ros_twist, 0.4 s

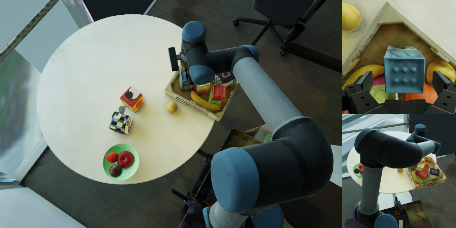R 508 -359 127, -1 1 -100, 65 -76 -1, 80. Camera 351 57 983, 14 -24 -96, -86 -51 1

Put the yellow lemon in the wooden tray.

twist: {linear: {x: 0.000, y: 0.000, z: 0.000}, angular: {x: 0.00, y: 0.00, z: 0.00}}
gripper: {position: 0.080}
